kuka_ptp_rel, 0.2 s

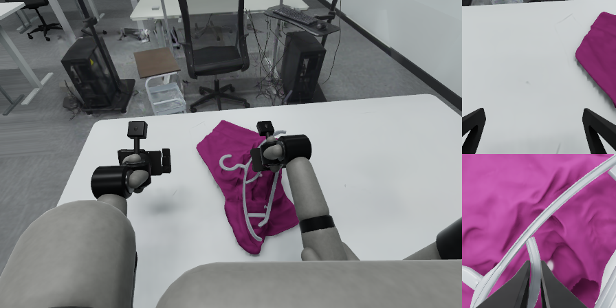R joints 11 -9 -17 -113 -8 73 -1, 546 -25 92, 55 21 -81, 21 -97 -11, 10. L joints 21 21 17 -136 18 58 -6, 519 297 151, 80 -1 -60, 0 -100 1, 89. Torso joints 708. Base. Camera 66 61 653, 68 1 -74, 0 -100 -1

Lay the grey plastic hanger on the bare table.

R: GRIP(0.0)
SET_base({forward 1.4, left -8.3, turn_left 0.08})
